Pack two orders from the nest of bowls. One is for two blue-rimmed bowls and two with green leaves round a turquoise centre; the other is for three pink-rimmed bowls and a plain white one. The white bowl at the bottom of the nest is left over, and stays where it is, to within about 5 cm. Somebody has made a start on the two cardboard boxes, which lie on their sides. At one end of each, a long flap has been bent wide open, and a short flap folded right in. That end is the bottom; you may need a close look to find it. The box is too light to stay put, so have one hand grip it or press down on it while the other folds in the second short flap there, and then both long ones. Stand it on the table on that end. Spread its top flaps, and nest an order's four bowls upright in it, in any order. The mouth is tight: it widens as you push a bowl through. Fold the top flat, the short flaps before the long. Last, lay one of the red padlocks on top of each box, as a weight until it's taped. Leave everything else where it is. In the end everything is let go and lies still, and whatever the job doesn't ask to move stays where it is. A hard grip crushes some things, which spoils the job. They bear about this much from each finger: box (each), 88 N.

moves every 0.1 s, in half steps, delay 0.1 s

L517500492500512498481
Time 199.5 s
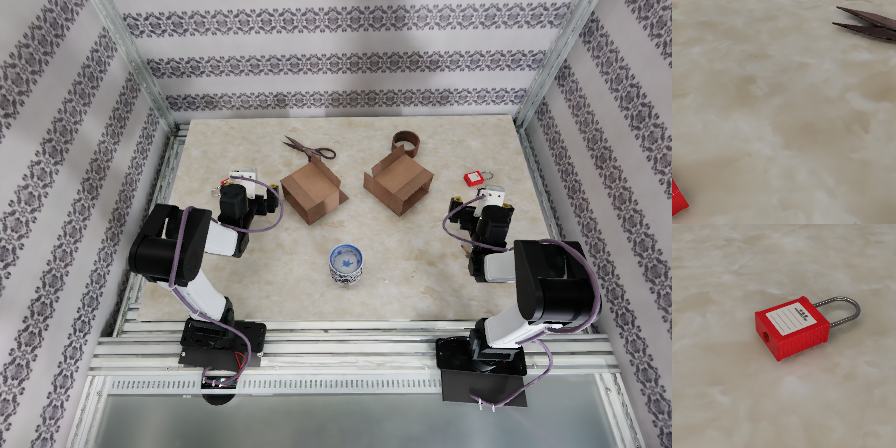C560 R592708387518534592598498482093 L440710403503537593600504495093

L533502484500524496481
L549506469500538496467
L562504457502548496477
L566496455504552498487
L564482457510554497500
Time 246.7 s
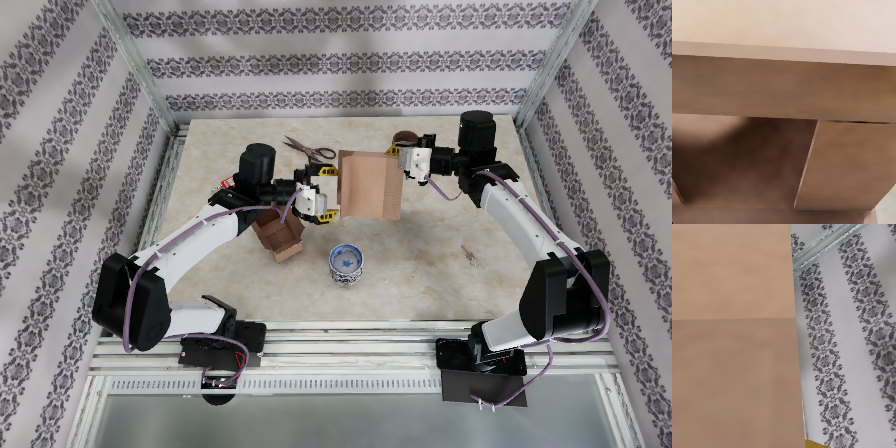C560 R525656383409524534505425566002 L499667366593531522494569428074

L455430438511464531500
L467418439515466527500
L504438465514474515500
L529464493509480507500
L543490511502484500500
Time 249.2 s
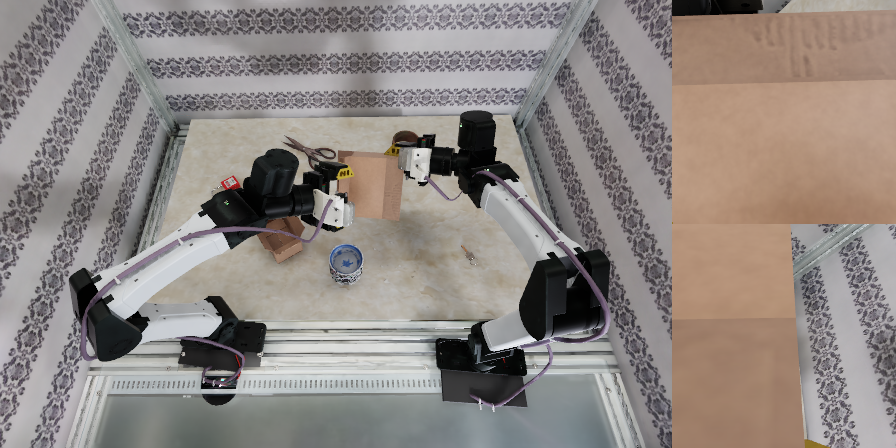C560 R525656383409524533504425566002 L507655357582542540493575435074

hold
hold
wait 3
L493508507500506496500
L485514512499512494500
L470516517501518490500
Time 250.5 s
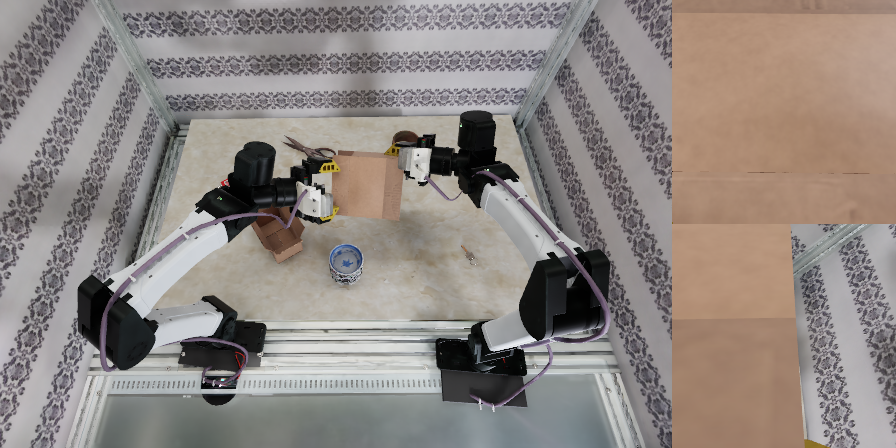C560 R525656383409524533504425566002 L501659364590532530496574433074

L529524525508528481500
L534526516504526483500
L503520506501522488500
L468518503495520490500
L439520515497514490500
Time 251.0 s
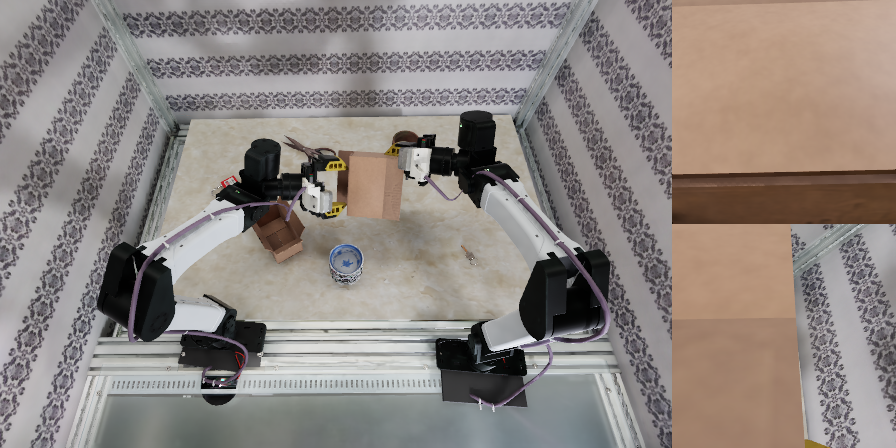C560 R525656383409524534504425566002 L504665369596523516493575435074

L429524528503512492500
L437528527505512493500
L464536538508510495500
L489542545510506497500
L502550560512502499500
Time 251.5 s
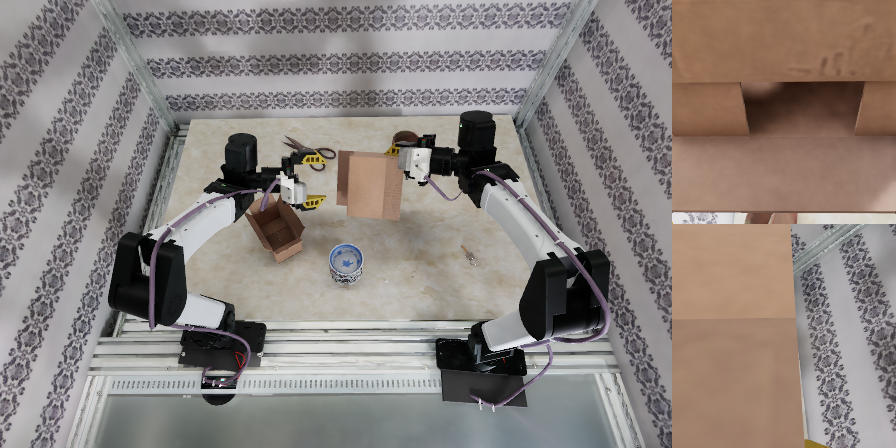C560 R525656383409524534504425566002 L494669377597518514495575434074

L499532548512500499500
L520522538508498499500
L542516532506498499500
L539510526
L534496500496494502500
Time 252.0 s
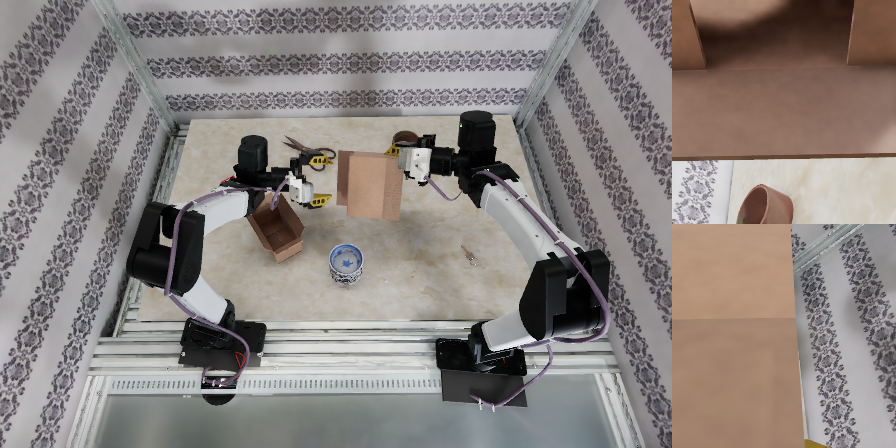C560 R525656383409524534504425566002 L498679383598517512494576436074

L522474480492492505500
L516454462494492503500
L513442448496492502500
L515448450496492502500
L521466453492494505500
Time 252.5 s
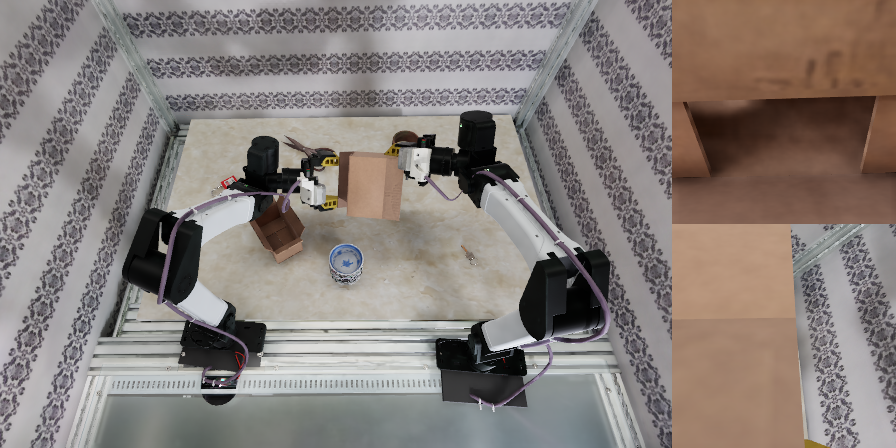C560 R525656383409524533504425566002 L504672377598516511494577437074

L514490460487496505500
L504502465483498508500
L472504463483502508500
L450506461483504508500
L434508463483506506500
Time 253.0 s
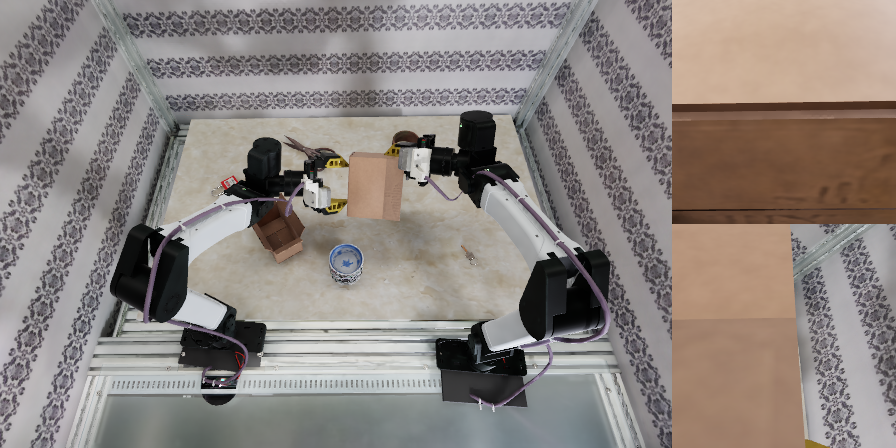C560 R525656383409524533504425566002 L506667372598517511494575434074

L431508479491500507500
L442510488495500507500
L455508489499500506500
L463506490
L467502489500498504500
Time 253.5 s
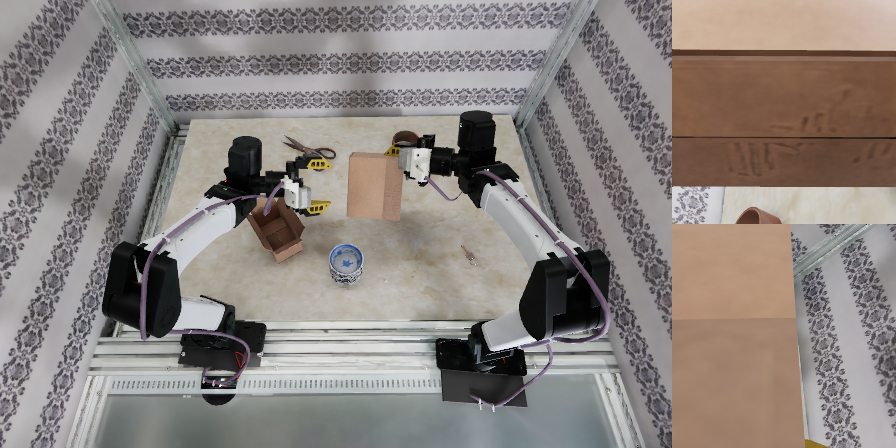C560 R525656382409524533504425566002 L496667371597519512494573432074

L471498489
L473496491502498502500
L473498493
L473498493502498502500
L477498490
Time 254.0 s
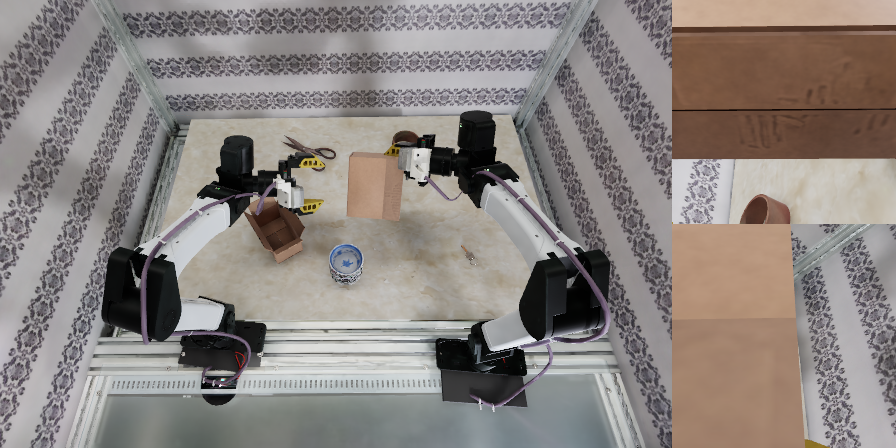C560 R525656383409524533504425566002 L492666372597519514495575434074

L483498488
L487500487
L489502489
L489502489
L491502491
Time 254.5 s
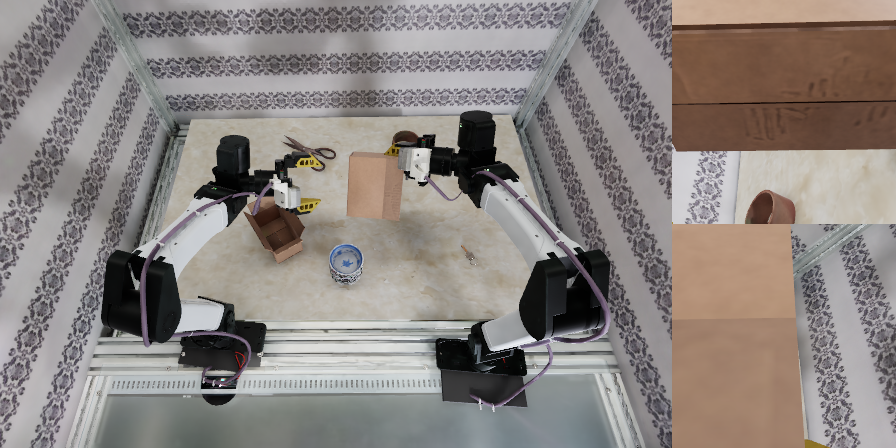C560 R525656383409524533504425566002 L490665372597519515495576435074

L495504492
L498506496
L498506498
hold
hold
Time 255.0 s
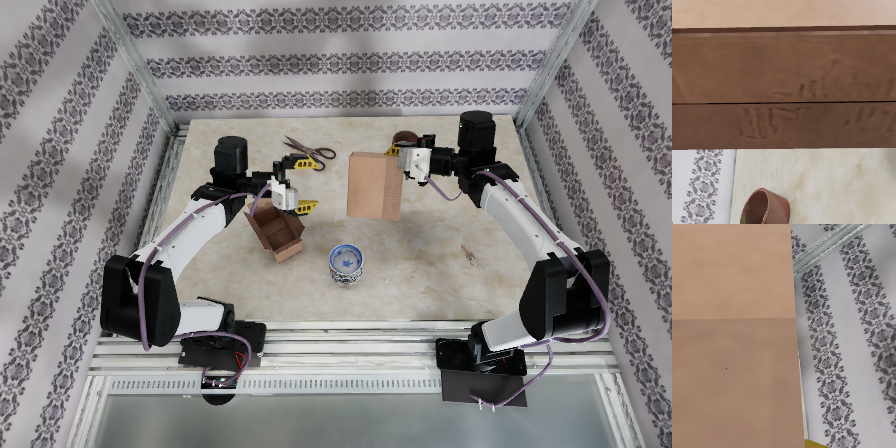C560 R525656383409524533504425566002 L489666370597520514494575434074

hold
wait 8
R512518497489510493498
R524538495478518484498
R537550490469526477498
R548558483463532470498
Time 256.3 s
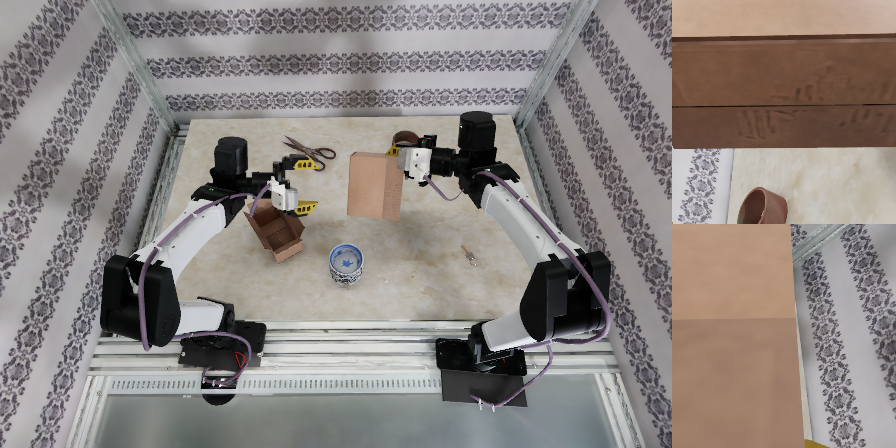C560 R526658383411528536505427568002 L489666370597520514494575434074

R554558480460534468498
R556556480462534466498
R558550480462534466498
R558548478464534466498
R558546476464534466498
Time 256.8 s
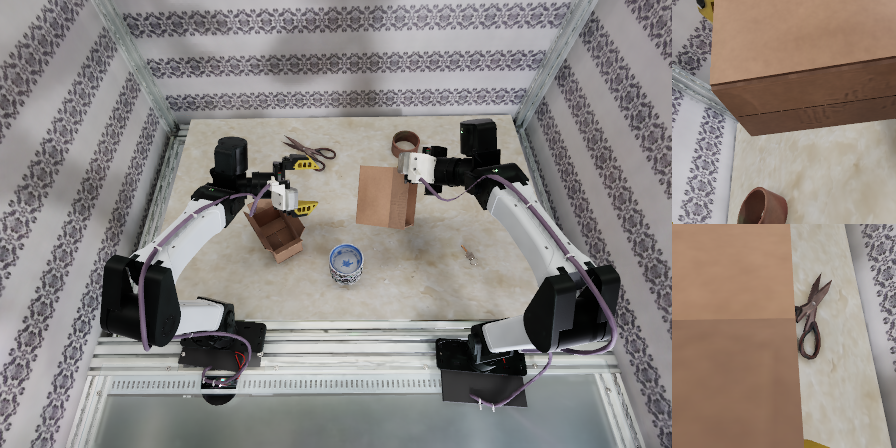C560 R534667381426551545508441580002 L489666370597520514494575434074

R560544474462534468498
R560542474462536468498
R557542472461536470498
R555544470461538470498
R553546468459538470498
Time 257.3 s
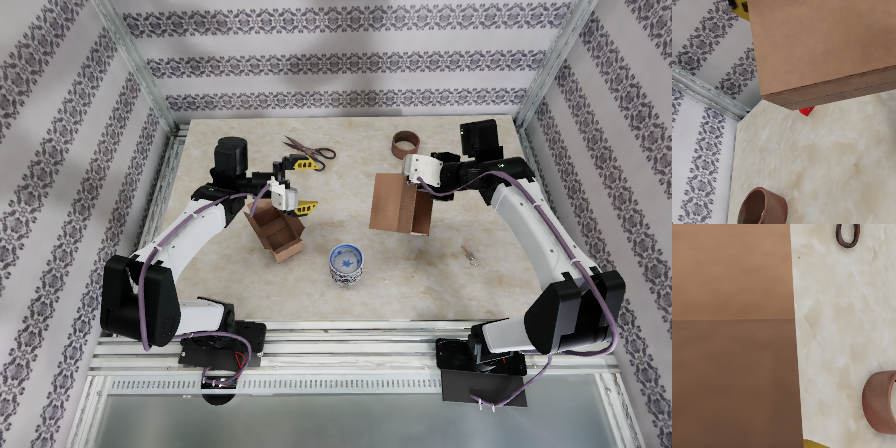C560 R544673379448571547514452587002 L489666370597520514494575434074

R553550470457538470498
R555554472456538468498
R555560472454538469498
R555562468452538469498
R555558466454538469498
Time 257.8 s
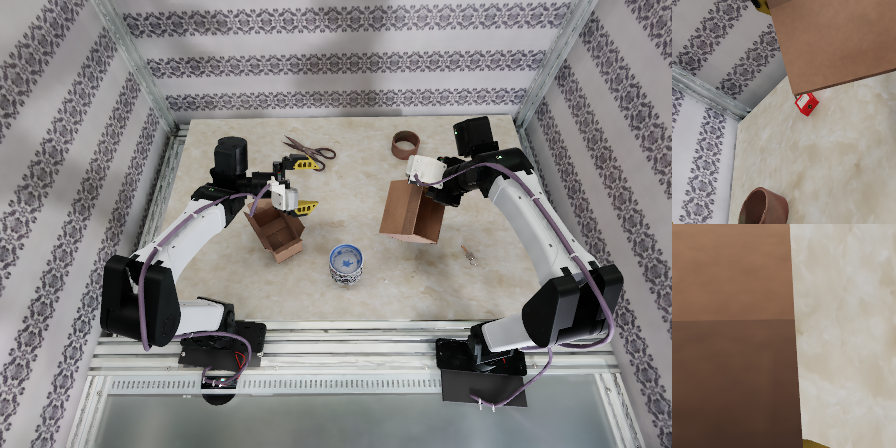C560 R553678376470586542525465590002 L489666370597520514494575434074

R555554466454538469498
R554554464454538467498
R556554464454538467498
R556552462454538467498
R558550458454538467498
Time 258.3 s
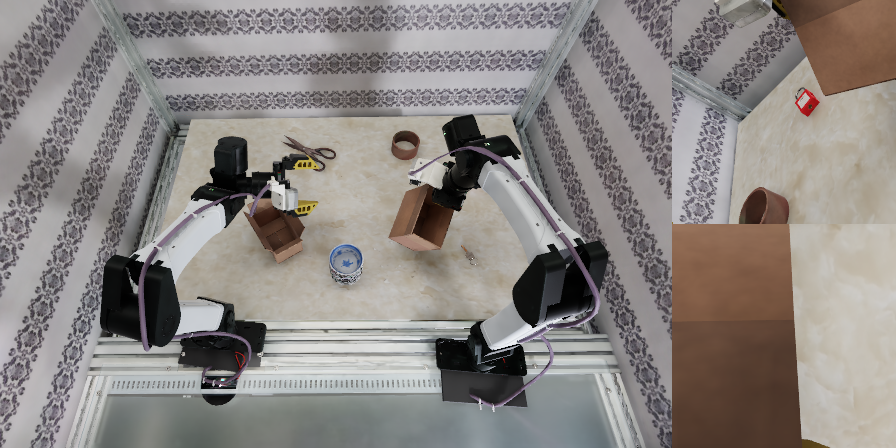C560 R561686374492596527539478589002 L489666370597520514494575434074

R558548458456538466498
R558548456454538467498
R556552460454538467498
R552554464454538469498
R539570468455528475498
